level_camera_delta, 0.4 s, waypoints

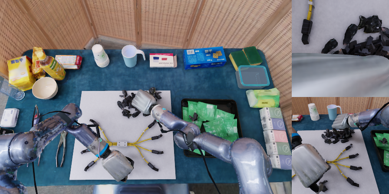R -7 801 272, 0 100 0, -87 0 49, 40, tips -25 87 122, -39 124 139, -48 81 99, -53 75 77, -67 75 62. L -105 782 0, 0 100 0, 60 0 -80, 53, tips 0 83 129, 15 128 149, 21 86 90, 34 80 75, 51 84 68. Camera 840, 0 93 37, 100 0 0

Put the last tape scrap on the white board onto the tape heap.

R501490502500500500529t499496505i500507501 L500500500500500500507t500501499
